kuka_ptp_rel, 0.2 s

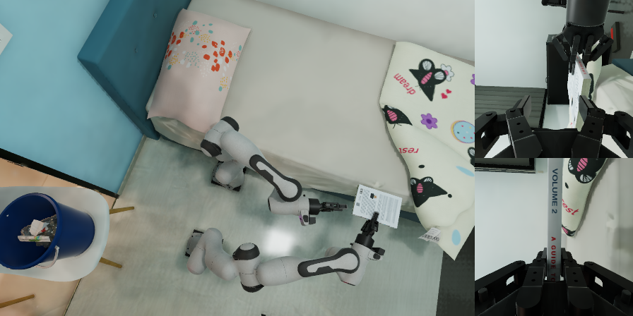R joints -12 36 45 -69 71 129 -53, 727 154 376, 17 98 0, 0 0 -100, 14. L joints -22 -29 2 -131 107 142 -65, 556 133 431, 96 26 2, 2 -1 -100, 60. Camera 151 -154 1742, -9 27 -96, 95 31 0

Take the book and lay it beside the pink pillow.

R: PTP_REL {A1 0.12, A2 0.13, A3 -0.05, A4 0.17, A5 0.01, A6 0.04, A7 -0.03}
R: GRIP(0.0)
L: PTP_REL {A1 -1.03, A2 -1.03, A3 0.18, A4 4.09, A5 -6.79, A6 -0.21, A7 8.56}
L: GRIP(59.4)
